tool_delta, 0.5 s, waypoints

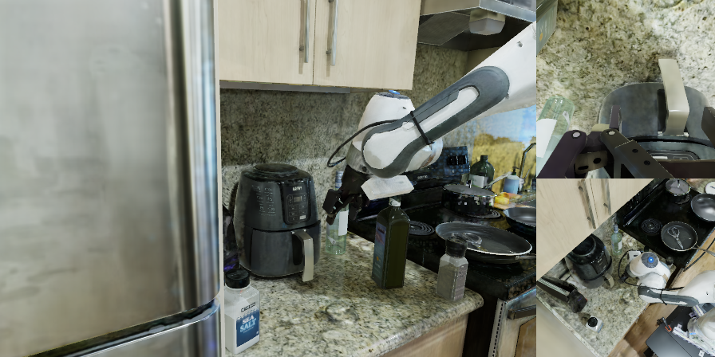R 196 288 813, -19 93 32, -87 0 -50, 74. Camera 522, 0 21 98, 100 -1 0

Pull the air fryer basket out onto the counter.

R455540595502515502501
